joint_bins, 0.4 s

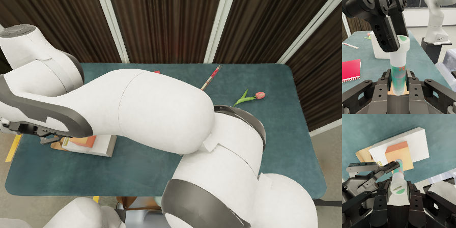R joints 32 33 31 -81 2 108 39, 340 355 268, -28 13 -95, -44 -90 0, 28. L joints 52 16 -5 -129 -37 82 112, 335 370 197, -4 -94 -33, -100 5 0, 23. Camera 137 -22 863, 39 2 -92, 4 -100 0

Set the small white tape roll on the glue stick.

128 127 128 127 128 128 129 175 128 128 128 128 128 128 128 1
